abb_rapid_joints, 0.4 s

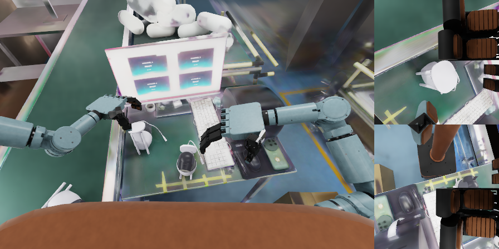R joints 137 -93 72 67 -107 76 -60, 348 -133 276, -18 -24 -95, -50 -81 30, 122, tips -78 -50 122, -115 -188 106, -89 -199 102, -14 -81 61, 5 -92 52. L joints -151 -58 -148 -86 -130 -57 37, 534 257 199, -17 -17 -97, 98 2 -18, 104, tips -77 61 116, -100 178 110, -76 190 106, -12 82 60, 8 91 52. Torso joints 191. Base. Camera 62 3 775, 62 2 -79, 1 -100 -1
T_ROB_R: MoveAbsJ [136.7,-92.6,72.4,66.6,-107.0,76.2,-59.9], vmax, fine, tool0;
T_ROB_R: g_MoveTo 122.2;
T_ROB_R: Set_thumb [-78.0,-49.8,121.7];
T_ROB_R: Set_index [-114.7,-187.7,105.7];
T_ROB_R: Set_middle [-89.5,-199.4,102.0];
T_ROB_R: Set_ring [-14.0,-81.1,61.1];
T_ROB_R: Set_little [5.5,-91.5,52.3];
T_ROB_L: MoveAbsJ [-151.5,-57.6,-148.4,-86.4,-130.1,-57.1,37.1], vmax, fine, tool0;
T_ROB_L: g_MoveTo 103.6;
T_ROB_L: Set_thumb [-77.4,61.0,116.0];
T_ROB_L: Set_index [-100.4,177.8,109.9];
T_ROB_L: Set_middle [-75.9,189.8,106.5];
T_ROB_L: Set_ring [-12.1,82.2,60.5];
T_ROB_L: Set_little [8.3,91.3,51.8];
Set_torso [191.3];
Set_base [0.0,0.0,0.0];

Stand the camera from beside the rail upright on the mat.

T_ROB_R: g_MoveTo 123.3;
T_ROB_R: Set_thumb [-77.5,-50.7,121.4];
T_ROB_R: Set_index [-114.2,-186.9,106.2];
T_ROB_R: Set_middle [-89.2,-198.8,102.4];
T_ROB_R: Set_ring [-14.1,-81.4,61.7];
T_ROB_R: Set_little [5.5,-91.7,52.8];
T_ROB_L: MoveAbsJ [-151.5,-57.4,-148.1,-86.4,-130.3,-57.1,37.0], vmax, fine, tool0;
T_ROB_L: g_MoveTo 103.9;
T_ROB_L: Set_thumb [-77.3,61.0,116.0];
T_ROB_L: Set_index [-100.5,178.0,109.8];
T_ROB_L: Set_middle [-76.0,190.0,106.4];
T_ROB_L: Set_ring [-12.1,82.4,61.0];
T_ROB_L: Set_little [8.3,91.3,51.9];
